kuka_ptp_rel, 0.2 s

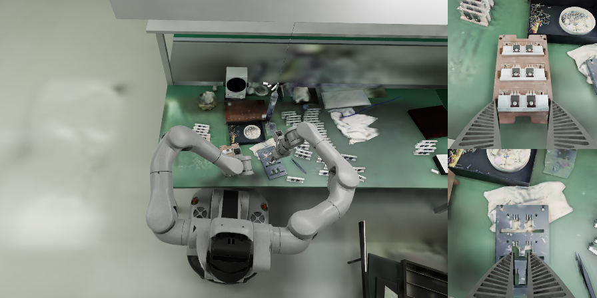R joints -7 -54 -81 -88 122 -74 -39, 541 -231 63, 16 9 -98, 40 -92 -2, 21. L joints -22 11 125 -120 -174 -38 62, 463 -10 63, 40 10 -91, 26 -96 1, 90. Camera -188 24 1378, 51 2 -86, 8 -100 2

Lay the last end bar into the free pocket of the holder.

R: GRIP(20.5)
L: PTP_REL {A1 0.34, A2 0.60, A3 -0.70, A4 1.97, A5 -1.04, A6 3.14, A7 0.26}
L: GRIP(86.1)
